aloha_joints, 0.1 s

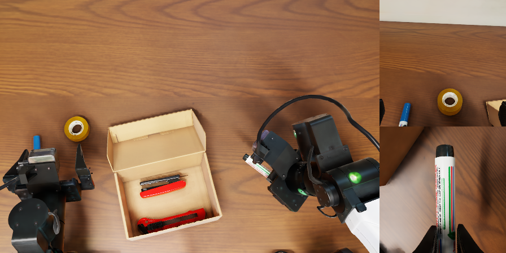R joints 19 60 44 -57 -11 -29, 191 -150 138, 21 26 -94, 78 -63 0, 14. L joints 2 1 4 -20 -3 1, 232 275 157, 95 12 -29, 11 -99 -6, 93. Camera 24 36 908, 33 -3 -94, 0 -100 3
[0.032, 0.021, 0.074, -0.348, -0.059, 0.020, 0.99, 0.336, 1.043, 0.771, -0.995, -0.189, -0.504, 0.15]

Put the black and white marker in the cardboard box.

[0.032, 0.021, 0.074, -0.348, -0.059, 0.020, 0.99, 0.622, 1.199, 0.923, -0.979, -0.216, -0.533, 0.10]
